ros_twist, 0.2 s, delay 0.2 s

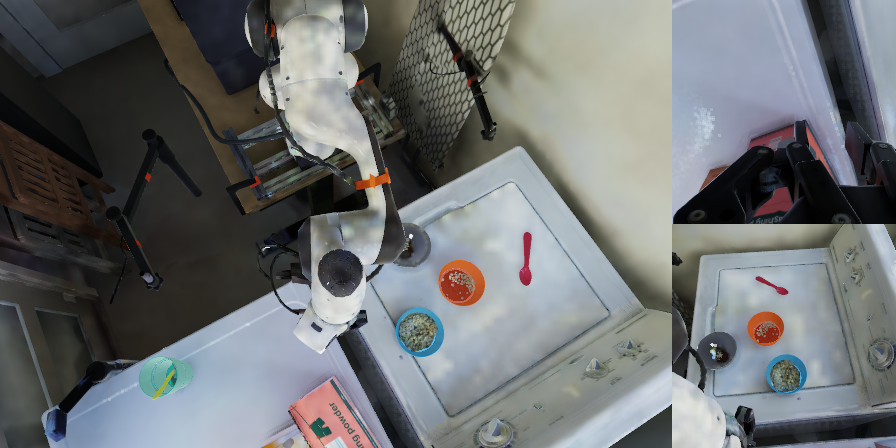R 578 -245 184, 14 -13 -98, 36 93 -7, 35. Camera 636 -267 1158, -26 14 -95, 48 88 0

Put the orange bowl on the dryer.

twist: {linear: {x: 0.037, y: 0.274, z: -0.025}, angular: {x: -0.06, y: 0.13, z: 0.25}}
gripper: {position: 0.034}
